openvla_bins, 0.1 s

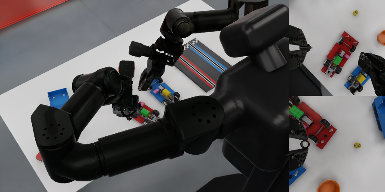R -13 -39 1415, -41 54 73, 3 -80 60, 18. L -55 73 1233, 3 32 95, 100 4 -4, 7. Camera 1170, -1 -62 -78

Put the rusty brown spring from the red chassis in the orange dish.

127 124 131 129 129 129 11 128 128 128 128 128 128 0
